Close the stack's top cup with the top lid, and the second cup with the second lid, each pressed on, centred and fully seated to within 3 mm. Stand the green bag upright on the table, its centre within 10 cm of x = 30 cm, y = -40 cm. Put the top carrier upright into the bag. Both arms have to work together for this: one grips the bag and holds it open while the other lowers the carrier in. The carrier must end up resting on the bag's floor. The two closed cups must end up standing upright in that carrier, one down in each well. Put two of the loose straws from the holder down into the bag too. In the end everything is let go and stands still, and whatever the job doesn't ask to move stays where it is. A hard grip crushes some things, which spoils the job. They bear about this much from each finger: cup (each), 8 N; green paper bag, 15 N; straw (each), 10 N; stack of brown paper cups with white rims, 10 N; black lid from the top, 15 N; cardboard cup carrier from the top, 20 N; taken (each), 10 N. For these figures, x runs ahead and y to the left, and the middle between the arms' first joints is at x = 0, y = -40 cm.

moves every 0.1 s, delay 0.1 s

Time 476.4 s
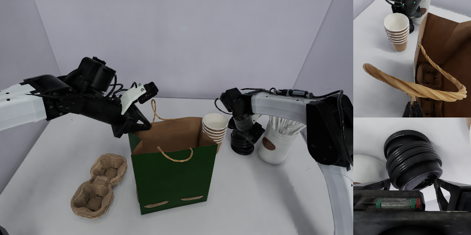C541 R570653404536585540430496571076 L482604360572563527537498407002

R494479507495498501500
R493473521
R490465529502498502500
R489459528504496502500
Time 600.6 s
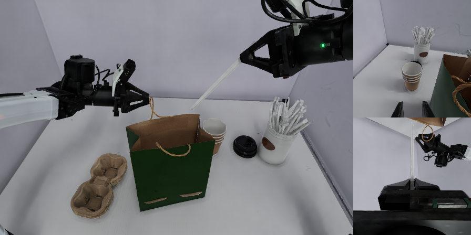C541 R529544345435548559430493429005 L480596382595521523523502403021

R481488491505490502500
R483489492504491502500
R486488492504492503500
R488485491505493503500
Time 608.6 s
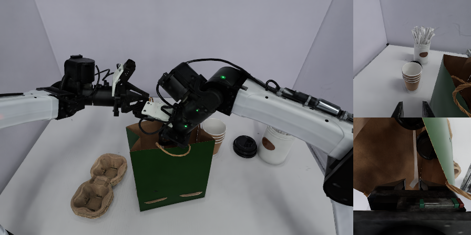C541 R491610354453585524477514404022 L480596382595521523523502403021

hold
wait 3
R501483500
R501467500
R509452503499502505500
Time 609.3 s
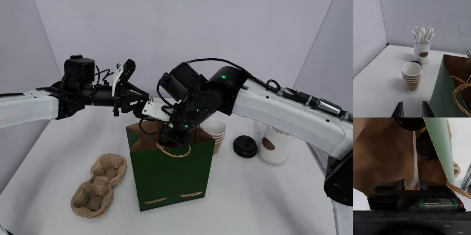C541 R491608353453585524477514404022 L480596382595521523523502403021

R517451506498504508500
R532480508493507508500
R541488510491509512500
R539485512493509515500
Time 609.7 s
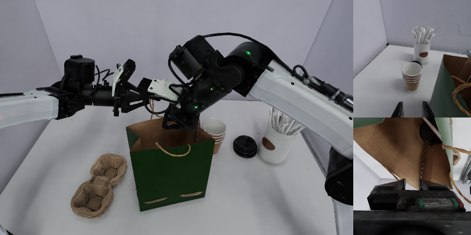C541 R496595354448582526474514405022 L480596382595521523523502403021

R534476516497511519500
R526476519498512519500
R528487520497513516500
R519494519496510512500
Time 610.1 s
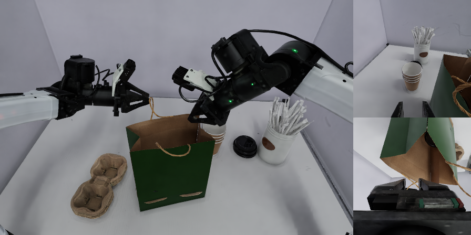C541 R511589356442576530461507408022 L480596382595521523523502403021

R521499521497512508500
R523502522497513504500
R529508523497516501500
R537509527497519498500
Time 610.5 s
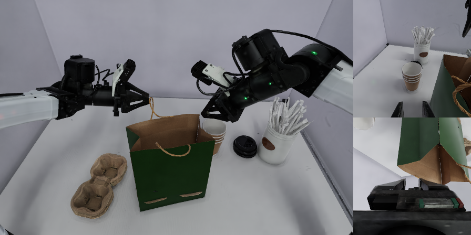C541 R519589360442574535451503413022 L480596382595521523523502403021

R541511527498521496500
R538511526498520495500
R542515525497521494500
R543517525496522493500
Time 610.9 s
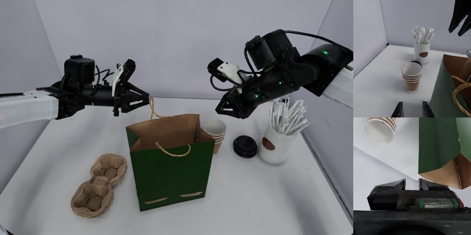C541 R530591366451575544438505422022 L480596382595521523523502403021

R542518524496521493500
R544517524496522492500
R546518523496522492500
R544517521496521492500
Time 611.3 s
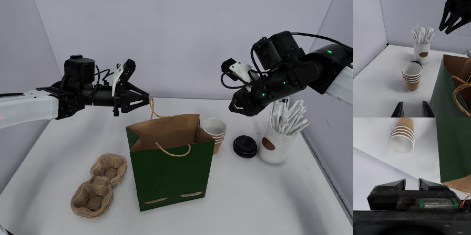C541 R541594372464579550425508434022 L480596382595521523523502403021

R546519522496522491500
R547519523496522491500
R544520522496521492500
R546522523496522491500
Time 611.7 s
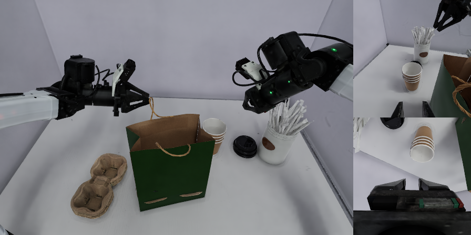C541 R553595377479581555415513448022 L480596382595521523523502403021

R545525523495522491500
R543526523495521490500
R533526519494517492500
R529525517494515493500
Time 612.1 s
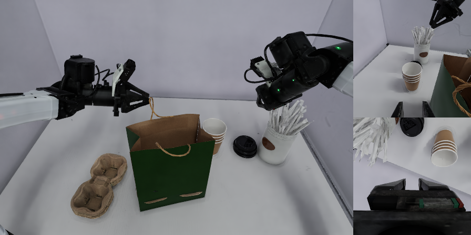C541 R564597382494581558409519463022 L480596382595521523523502403021

R525522515495513494500
R525520516496512494500
R524520515496512494500
R521520514496511495500
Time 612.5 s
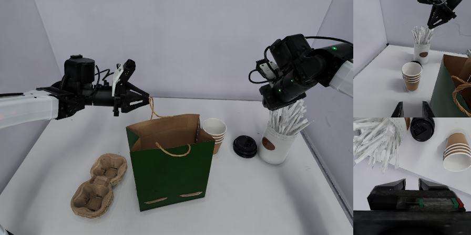C541 R570599384502582557407522471022 L480596382595521523523502403021

R519519513495510495500
R518518513495509496500
R517518513495509496500
R517516513496509496500
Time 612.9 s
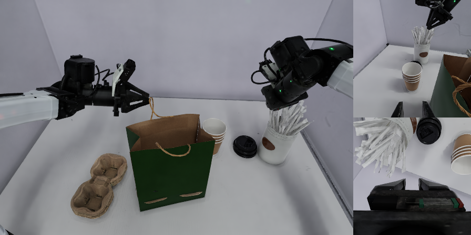C541 R573601386507583556406525476022 L480596382595521523523502403021

R515513512497508497500
R512511511498507497500
R510510510498506498500
R509510509498505498500
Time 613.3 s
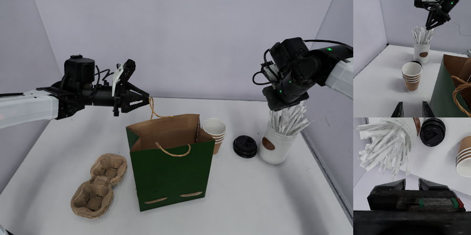C541 R575602386510583555406526479022 L480596382595521523523502403021

R508510509498505498500
R508510509497505498500
R507510509498504498500
R504506506499503499500
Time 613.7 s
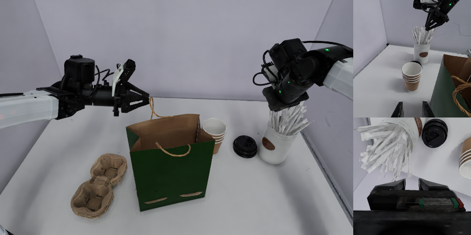C541 R577604388513583554406527481022 L480596382595521523523502403021

R502499503
R500495501
R499494501
R499496500
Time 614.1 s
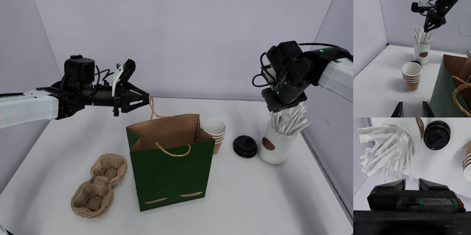C541 R577606389515584552406528482022 L480596382595521523523502403021

R499497500
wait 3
R502509504
R503517508502499501500
R504524510503499501500
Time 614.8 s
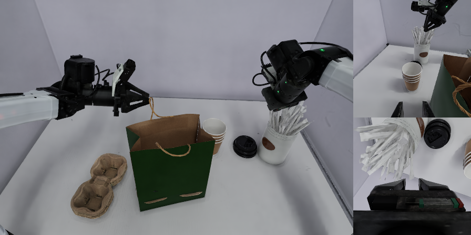C541 R577605389515583553405527483022 L480596382595521523523502403021

R505527510503499501500
R502517508503498501500
R500509510504497501500
R499506509504497501500
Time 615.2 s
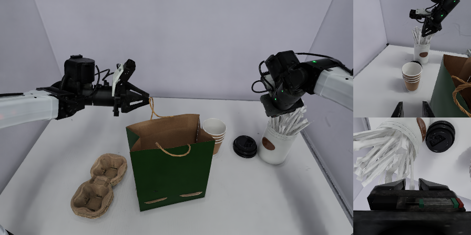C541 R579613392516583554405528485022 L480596382595521523523502403021

R500510507502497501500
R500513505
R500514505
R499515504499497501500
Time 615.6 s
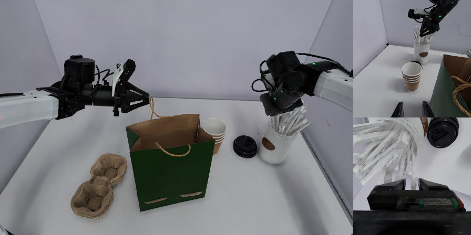C541 R580613394515581557405528486022 L480596382595521523523502403021

R499516504499497500500
R498516502498497500500
R498515501497497500500
R498514500497497500500
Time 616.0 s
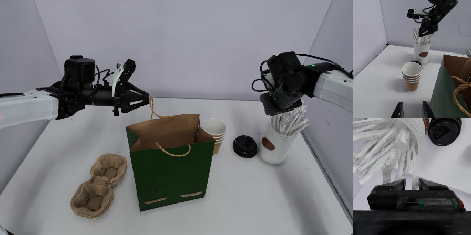C541 R580613395515580558405528486022 L480596382595521523523502403021

R498515499497497500500
R498514499497497500500
R498515499497497500500
R498513499497497501485
R498509500498498501485
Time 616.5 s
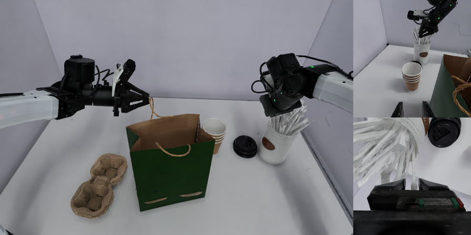C541 R580615395515581557405528485019 L480596382595521523523502403021

R498505501499499501490
R496505499
R496505499
R496505499
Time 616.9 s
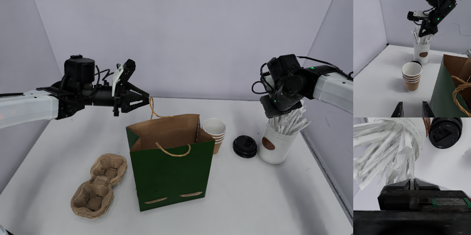C541 R581616396515581557405528484005 L480596382595521523523502403022

R497505499
R497505499
R497505499
R498505499
R498505499
R498505498
R498505498
R498505498
R498498498
R497491497
R496484496
R496476495
R496468494
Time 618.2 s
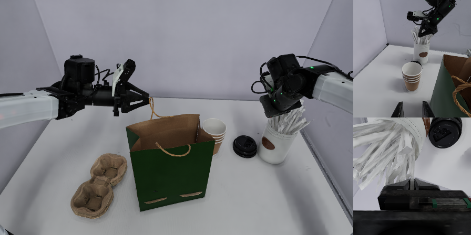C541 R580615396514581557405528484005 L480596382595521523523502403022

R496460494
R495453495
R494451494
R492451493
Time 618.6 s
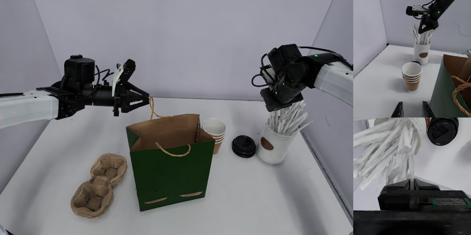C541 R579609396512583555405526482005 L480596382595521523523502403022

R493452492
R493450490502502499500
R494449489502503498500
R495447485504503498500
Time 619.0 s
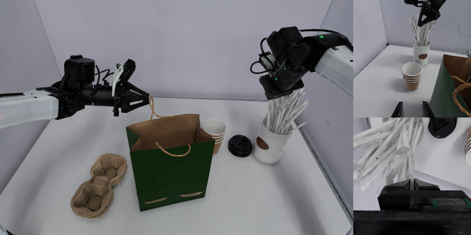C541 R575598396511583555405525481005 L480596382595521523523502403022

R496446480505503498500
R499445474507504498500
R501443472509504499500
R503443469512505499500
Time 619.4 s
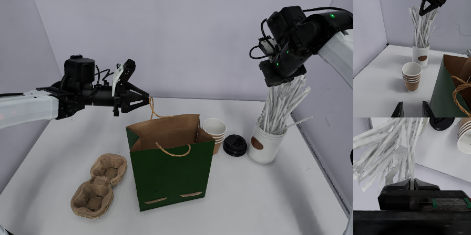C541 R570585394508581558405524480005 L480596382595521523523502403022

R504443467514505500500
R505440463517506501500
R508430457522506504500
R513434462521506505500
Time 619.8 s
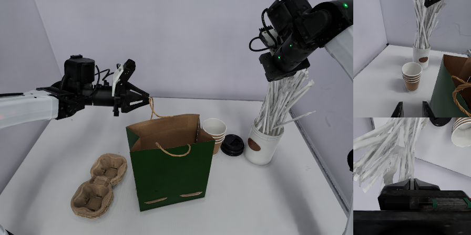C541 R566577388508577563405526481005 L480596382595521523523502403022

R519430460522507512500
R521433463521508517500
R517441466519508522500
R513444467517507526500
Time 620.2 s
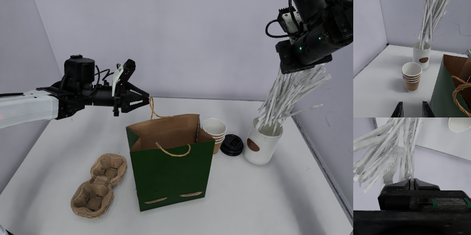C541 R568563378503569573403519486005 L480596382595521523523502403022

R504445464516503529500
R497444462516499532500
R485449462515493527500
R474454461514487521500
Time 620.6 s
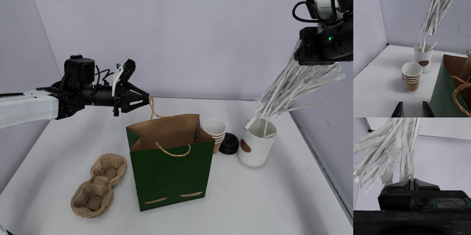C541 R569554370491561578401499489005 L480596382595521523523502403022

R474460467513486515500
R472465470511485511500
R473468471511485508500
R475467472511486507500
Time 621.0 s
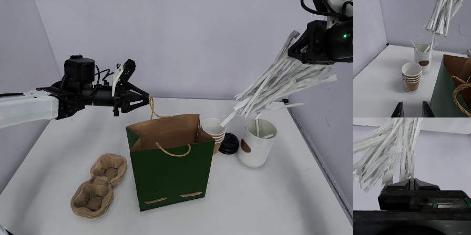C541 R558548361470555578405488473005 L480596382595521523523502403022

R475465469512484506500
R477464469513484506500
R481463471513485506500
R478463471513484506500
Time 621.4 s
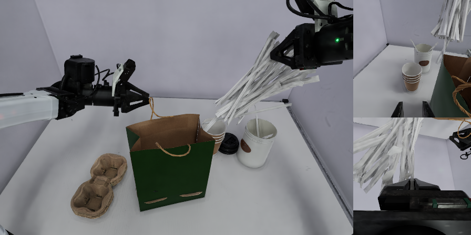C541 R546547355456553572411487455005 L480596382595521523523502403022

R475465472513483506500
R478465475512484506500
R473469478511483506500
R472473482510483505500
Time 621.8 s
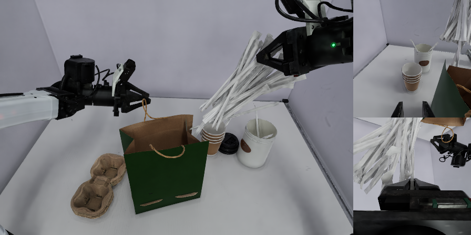C541 R537545348445551566420491441005 L480596382595521523523502403022

R470477485510483504500
R479476487509487505500
R483475488508489506500
R487474488508490506500
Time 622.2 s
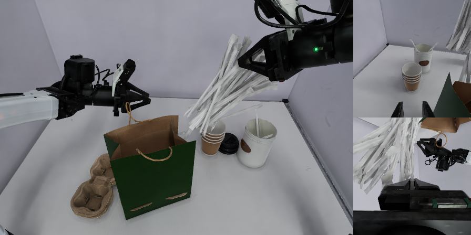C541 R528547346437551559429494430005 L480596382595521523523502403022

R487473488508490506500
R487474489507491506500
R489474490507492507500
R492475489507493507500
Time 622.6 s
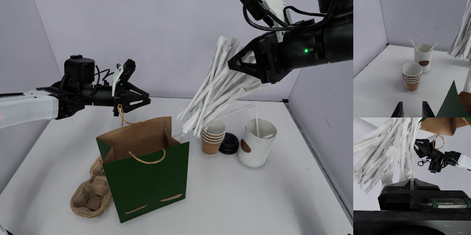C541 R523547345434552554435496424005 L480596382595521523523502403022

R494475488506493507500
R493475488506493507500
R492476490505494507500
R494476490505495507500
